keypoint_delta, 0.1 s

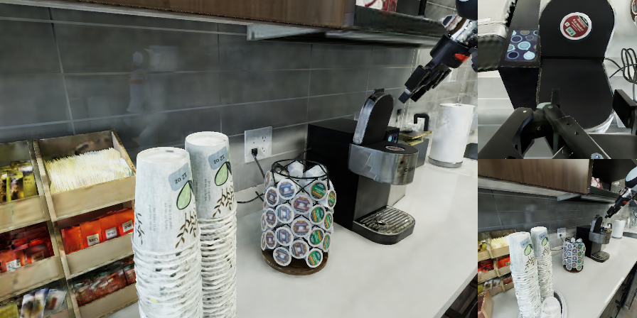R 467 87 781, -30 84 45, -83 0 -56, 59. Camera 528, 0 31 95, 100 1 0

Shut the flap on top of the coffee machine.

R491483513453480501519480545
